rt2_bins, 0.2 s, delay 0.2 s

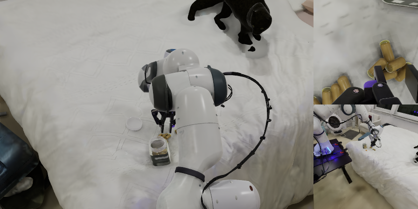R 631 -191 50, -15 16 -97, 31 95 11, 27. Camera -607 420 1454, 67 -31 -68, -42 -91 0

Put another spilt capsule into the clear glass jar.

0 125 130 124 128 128 128 178
